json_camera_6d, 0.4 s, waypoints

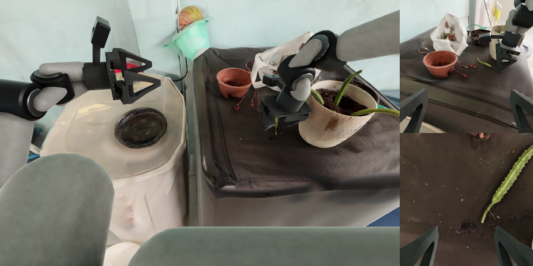R 209 -21 560, -7 56 82, 98 -13 17, 60. L -113 -139 457, 92 -16 35, 37 67 -65, 89. Base. Camera 426, -1 -70 -72
{"right": {"position": [0.209, -0.021, 0.560], "rotation": [-0.207, -0.815, 0.541, 0.976, -0.132, 0.175], "gripper": 0.060}, "left": {"position": [-0.113, -0.139, 0.457], "rotation": [0.129, -0.727, -0.675, 0.366, 0.667, -0.649], "gripper": 0.089}, "base": [0.000, 0.000, 0.000]}

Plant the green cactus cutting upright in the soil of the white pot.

{"right": {"position": [0.216, -0.014, 0.581], "rotation": [-0.162, -0.841, 0.516, 0.986, -0.117, 0.120], "gripper": 0.048}, "left": {"position": [-0.112, -0.141, 0.454], "rotation": [0.130, -0.726, -0.675, 0.362, 0.669, -0.649], "gripper": 0.089}, "base": [0.000, 0.000, 0.000]}
